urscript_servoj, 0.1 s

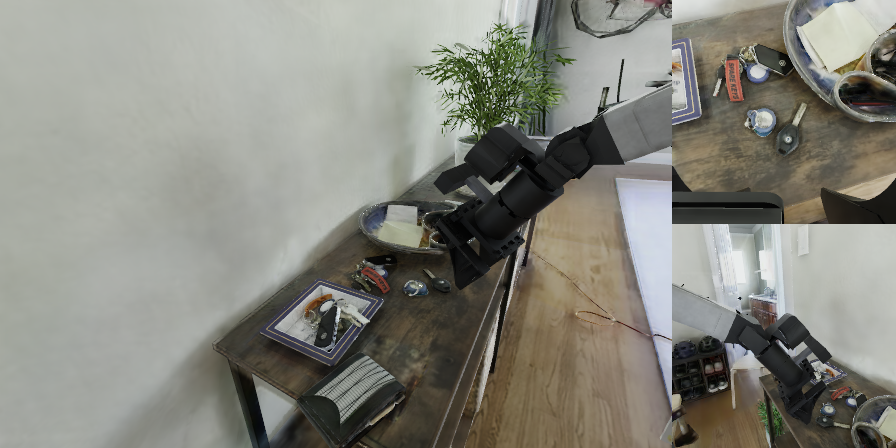R joints -9 96 65 -23 4 6, 388 -68 63, 56 -16 -81, -27 -96 1, 74. Camera 299 437 393, 53 -73 -43, -83 -56 -7
servoj([-0.1514, 1.6799, 1.1292, -0.4051, 0.0741, 0.0972])
rq_move(1)

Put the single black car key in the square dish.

servoj([-0.1575, 1.6884, 1.1134, -0.3531, 0.0924, 0.1219])
